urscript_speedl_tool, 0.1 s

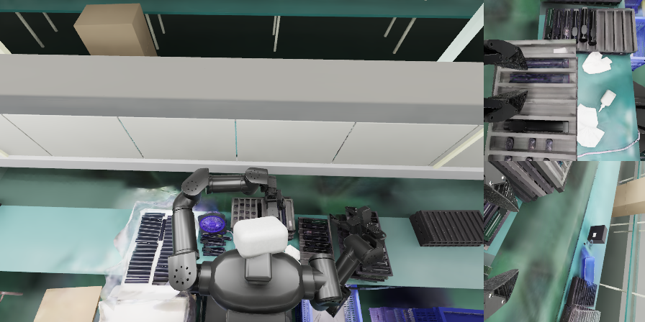R 495 1177 447, -30 59 75, 92 -1 38, 92. L 176 1173 452, 20 98 -7, -98 21 3, 32. Camera 1417, 0 84 54, 100 0 0

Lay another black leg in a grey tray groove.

speedl(in_tool([0.000, 0.000, 0.000, 0.00, 0.00, 0.00]), a=5) # right
rq_move(0) # right
speedl(in_tool([-0.021, 0.223, -0.032, -0.13, -0.06, -0.41]), a=5) # left
rq_move(163) # left
